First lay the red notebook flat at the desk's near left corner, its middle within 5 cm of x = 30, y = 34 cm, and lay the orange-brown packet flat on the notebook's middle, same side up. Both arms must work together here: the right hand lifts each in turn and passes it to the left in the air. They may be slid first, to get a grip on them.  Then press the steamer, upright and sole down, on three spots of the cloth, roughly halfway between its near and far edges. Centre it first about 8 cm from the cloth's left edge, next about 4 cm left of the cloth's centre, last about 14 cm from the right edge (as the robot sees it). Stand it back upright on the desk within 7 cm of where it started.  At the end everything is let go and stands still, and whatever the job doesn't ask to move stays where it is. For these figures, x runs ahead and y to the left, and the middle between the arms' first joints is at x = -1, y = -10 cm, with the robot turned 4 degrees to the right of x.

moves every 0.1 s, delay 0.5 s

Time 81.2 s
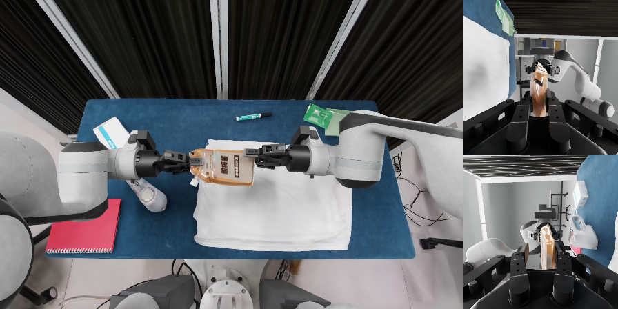C568 R511655313400495504495600500038e596564239 L482657309600501502501400501017e429554246

R499503498 L501496497
R499502498 L501497497
R513502498 L501499497
R527502498 L500500497
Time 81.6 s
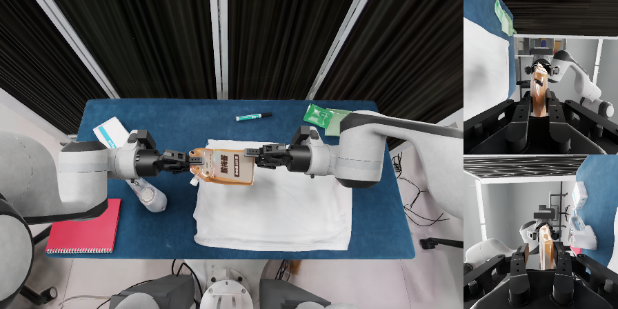C568 R511655313400496504496600500038e596564239 L482656309600501502501400500017e429554246

R541501497498502499540 L500501497
R551497498497504498540 L500501498
R555493498496505496540
R554490494493508491533 L488501497
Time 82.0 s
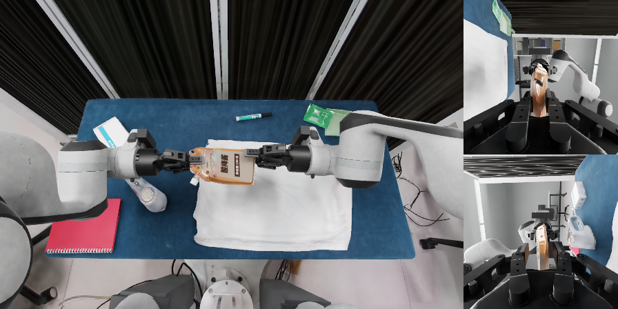C568 R511656312400497504497600500038e596564238 L482655309600501501501400500017e429554245

R552487491490509486522 L477501494
R536488488492507486510 L477501495500500501490
R529489484492506485500 L467500494
R524491483491507485500 L461500492500499501490
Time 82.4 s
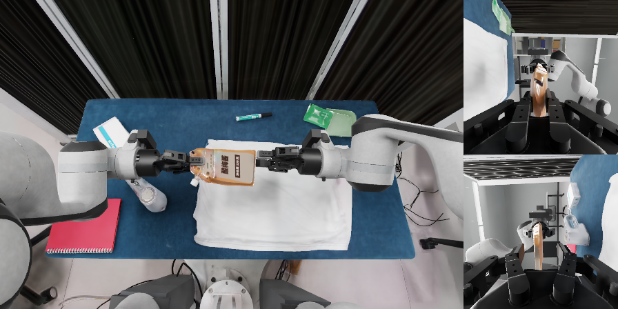C568 R521658311400498506498600497058e598564236 L482655308600500501500400500016e429554245

R525491485490509485500 L454500490
R528490486490511485500 L450500490501499502490
R530488488491512486500 L449500490
R531488489491513486500 L450501491501499502490
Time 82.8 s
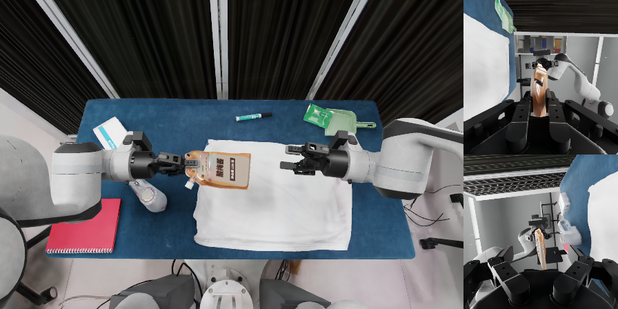C568 R536656311401506514505599489085e595558228 L478656306600502500502400500016e427554244

R522489492494510490500 L464500496
R521489492494510490500 L464501496
R522488493494511490500 L462501495502501501490
R526488492493512489500 L455502494502501502490
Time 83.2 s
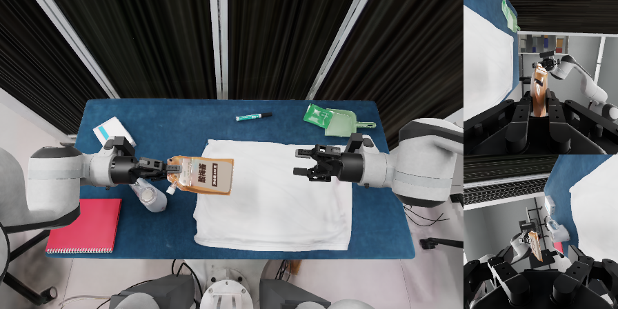C568 R544656308404521518517596478085e582551223 L465657302600504500504400501016e424553243

R520488494495510491500 L463502497
R520488492495510490500 L460503497
R521488491494510490500 L459505496501501501490
R525488490493511488500e451500483 L453506494
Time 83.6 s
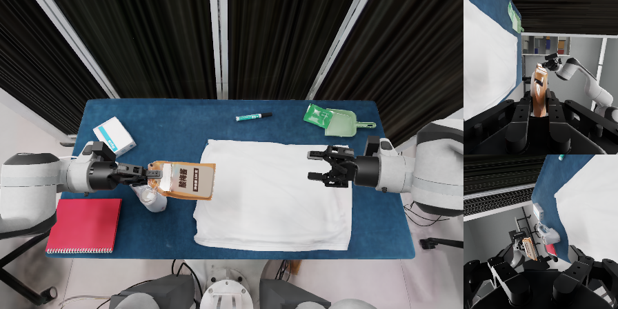C568 R552655305409534522526591468085e569547218 L454657299600506502506400502016e420553241

R520490491495508490500 L462507497
R521490490494508489500 L459509497500500500490
R521492489493508488500 L457511496500501501490
R524493488492509487500 L452511494
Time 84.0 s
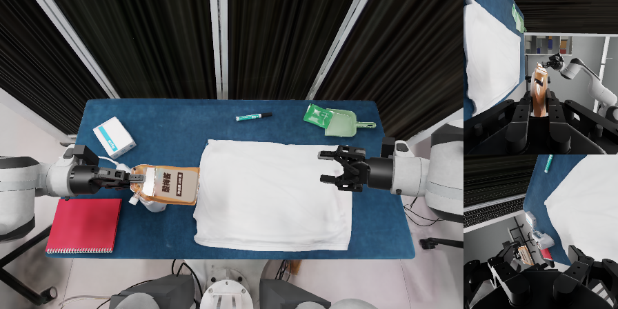C568 R559653304414544527531586459085e560546216 L443656296600508502508400501016e417553240

R518493490494507489500 L460510497
R520492489494507488500 L458510497501501500490
R522493488493508487500 L456511495500501501490
R527492487491509486500 L451511493
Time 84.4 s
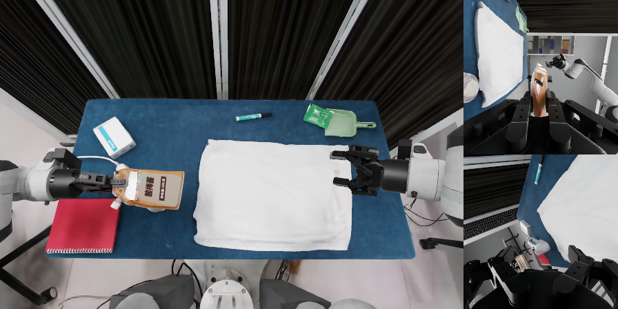C568 R566651302420552530533580450085e552545213 L433656293599510502510401501016e414554239

R521492489494507489500 L460510496
R522491489494507489500 L458511495500502500490
R525491489493508488500 L456513494501502501490
R529491489491509487500 L451515493
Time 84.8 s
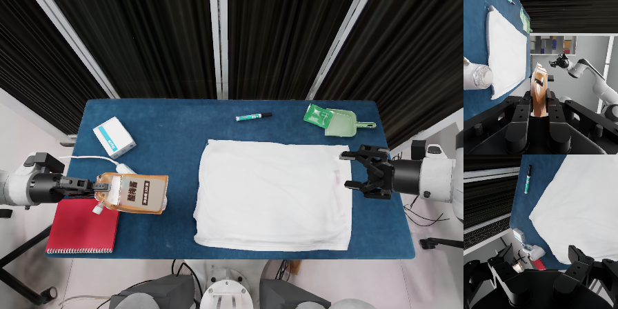C568 R572650301428562531537572442085e546546211 L422656290599512502512401501016e411555240

R522490492494507489500 L460514496
R522488493494507489500 L458516495500502501490
R524488493493507488500 L457520493
R528488492491508486500 L452522491500503502490
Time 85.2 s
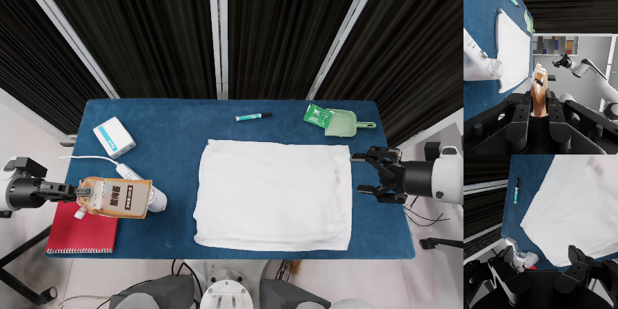C568 R579650298436571530539564433085e540547210 L411657287599514503514401501016e407557242

R521488494494506489500e481506497 L461519494
R522488494494507489500e482506498 L460523494500502501490
R523489493493508488500 L460526493500502502490
R527488492492509487500 L456530491500503503490
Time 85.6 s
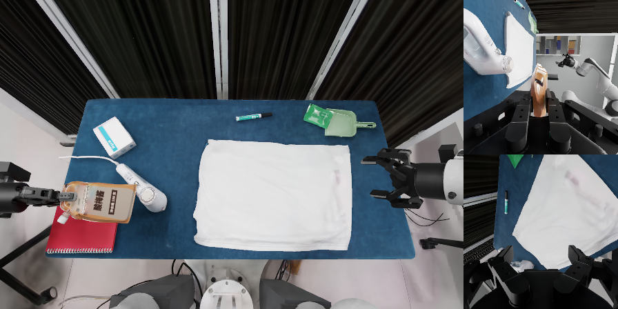C568 R587649295445579529539554426085e536548210 L400659285599517503517401501016e402560244

R521488494494506490500 L464526493500503502490
R522488493493507489500 L464530493500503502490
R524488493492507488500 L465534493500503502490
R528488492491509487500 L463539492500503502490
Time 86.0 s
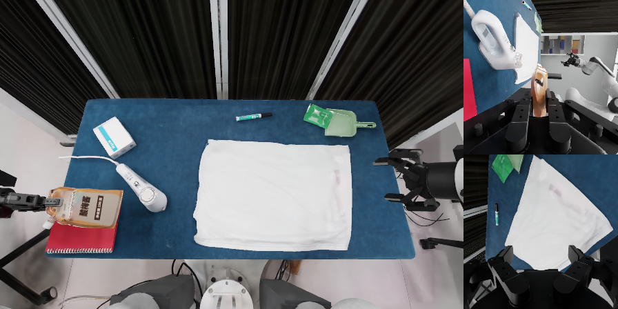C568 R594648293456586526538544419085e533549210 L390662282598520503520402501016e398564246

R531487491490510486500 L467548493500502502490
R534487490489511485500 L472555494
R530487491490509486500 L480554496500503501490
R529487491490509486500e488506508 L487552500500503501490
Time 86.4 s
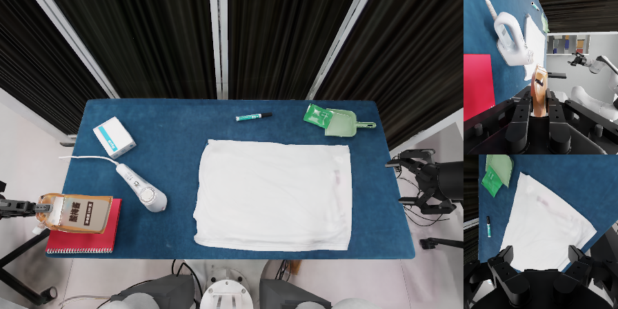C568 R601647291465591522536534413085e531550211 L380668279597524503524403501016e392569248

R527488491491509487500e489506508 L492547503500503500490
R524489492491508488500 L494542506
R518490494493506490500 L495534506
R516491495494505491500 L494530506
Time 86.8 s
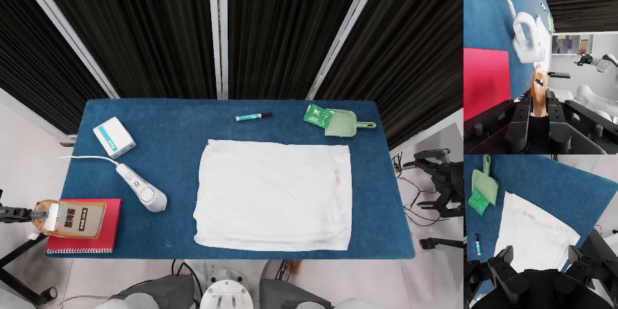C568 R611645288478597514531521407085e530550213 L373678276597526503526403501016e387576251

R514491496495505492500 L494527506
R512491495495505493500 L493525507
R511491495496504493500 L494524507
R507491496497503495500 L494524507
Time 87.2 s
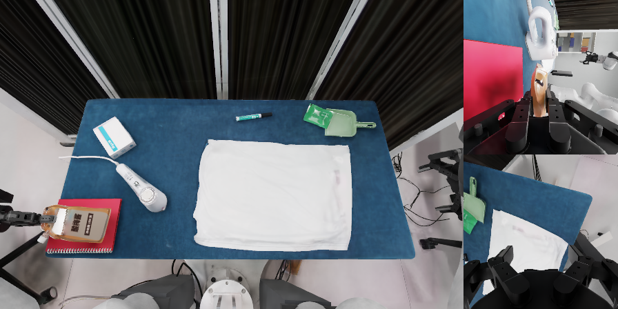C568 R619644286490599506524509403085e530551215 L372688275597526501526403502016e383583254

R504492497498502496500 L494524507
R501493498498501497500 L495524508
R500493498499501497500 L495522508
R500493498499501497500 L495520508
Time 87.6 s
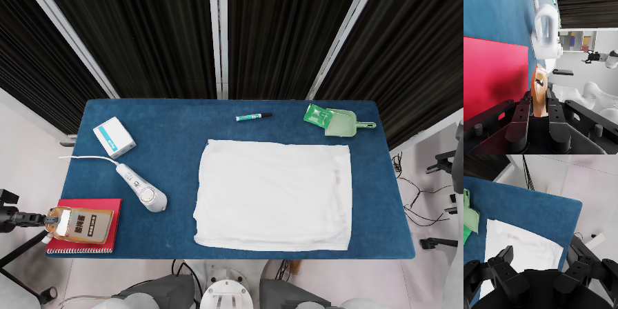C568 R623643285496600502520503402085e530551217 L372692275597526500526403502016e382586256

R500493498499501497500 L495517508
R499494498 L494516508
R499496498 L494515508
R498498499 L495515508
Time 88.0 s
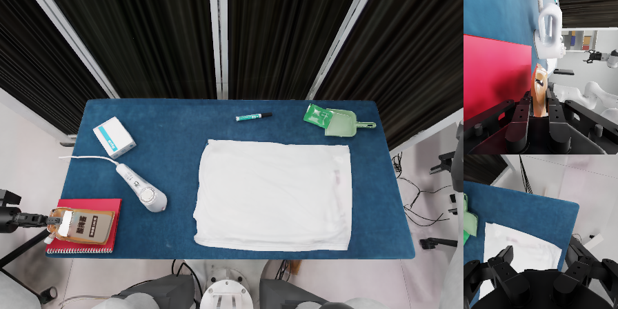C568 R625643285497600501519501402085e530552218 L372695275597526500526403502016e381588256

R498500499 L496514507
R498501499 L497511505
L498506503
hold
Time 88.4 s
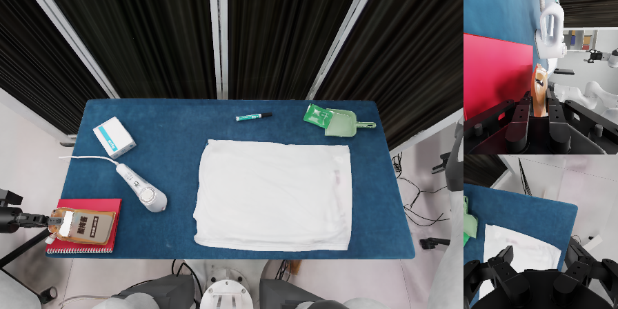C568 R625641285500600500519500402085e528552218 L372696275597526500526403502016e381589256

L500497500
R499501502 L500496500
R499501502 L500496500
R499501502 L500496500
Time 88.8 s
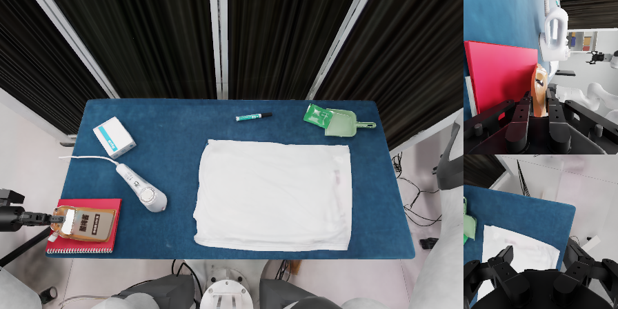C568 R625641284501600499518499402085e526553219 L371700276597526501526403501016e380592257

R499501502 L500496500
R499501502 L500496500
R499501502 L500496499
R499501502 L501496499
R499501502 L502497499
L502498499
L503498499
L503499498
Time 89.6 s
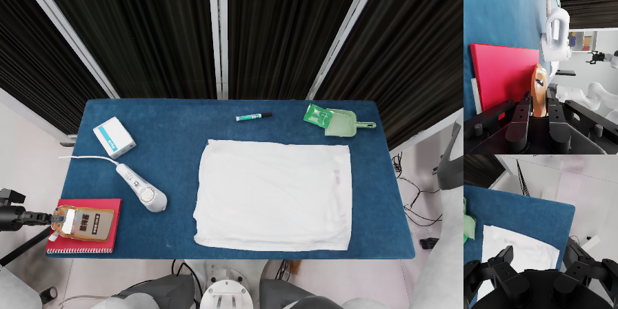C568 R625641284501600499518499402085e526553219 L370700277597526501526403500016e379593257

L503499498
L502501498499500504518
L501504499499500509518
L499506499499500513518
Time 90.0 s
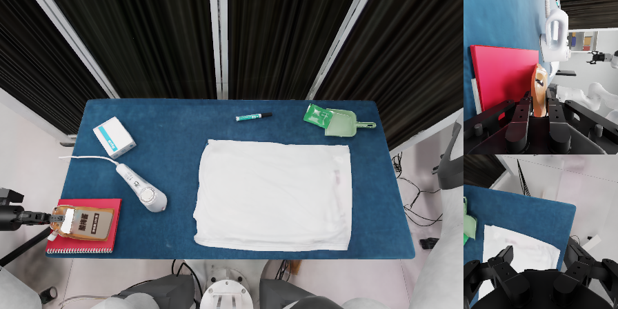C568 R625641284501600500518500402085e526553219 L370700277597526501526403500016e379592257

L499508500499501516511
L498508500499501517500
L498509500499501518500
L491508499499501513500
L484506498499501509500
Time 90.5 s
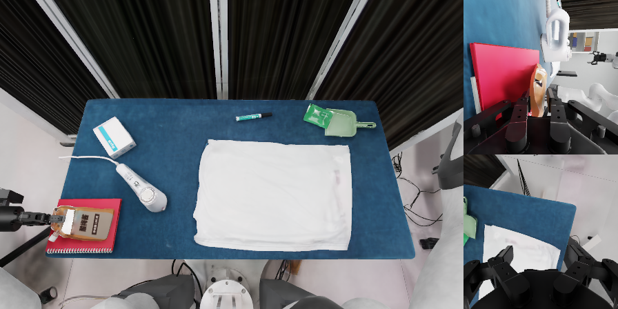C568 R625641284501600500518500402085e526553219 L370700277596528502528404500028e380591257

L476506498499501505500
L471508497499501504500
L467508498499502504500
L465508498498502503500
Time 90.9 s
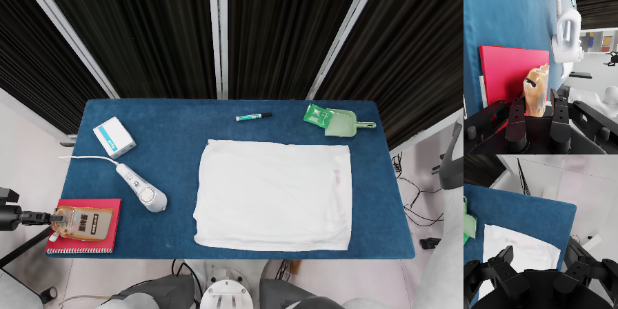C568 R624641284500600500518500402085e527553219 L369701277591542502542409500034e384585257

L471495497497503508540
L478482497497503512540
L488464497497505519540
L496449499498506525539
